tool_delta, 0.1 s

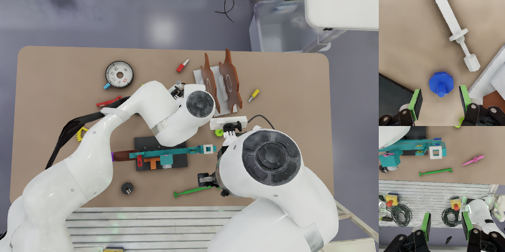R 124 649 -77, 2 98 -20, 100 0 9, 48. L 65 985 104, 0 100 -1, 69 1 72, 57. Camera 1020, 6 99 8, 100 -6 0

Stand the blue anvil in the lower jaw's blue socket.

R500500500500500500501 L501501507499500500501
